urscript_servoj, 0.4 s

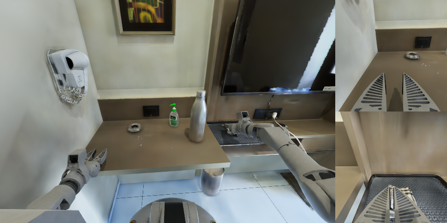R joints -56 -28 -7 -63 22 -28 13, 557 -388 31, 88 7 -47, 8 -100 0, 8. L joints 119 6 -18 -129 -13 23 -6, 265 370 62, 96 7 -28, 7 -100 0, 45. Base. Camera -241 26 555, 89 1 -46, 0 -100 0
servoj([-0.9781, -0.4900, -0.1298, -1.1031, 0.3859, -0.4943, 0.2190]) # right
rq_move(238) # right
servoj([2.0804, 0.1050, -0.3127, -2.2580, -0.2287, 0.3955, -0.1051]) # left
rq_move(159) # left
set_base([0.000, 0.000, 0.0000])

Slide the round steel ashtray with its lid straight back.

servoj([-0.9921, -0.4036, -0.1709, -0.9902, 0.3539, -0.3617, 0.1786]) # right
rq_move(255) # right
set_base([0.000, 0.000, 0.0004])
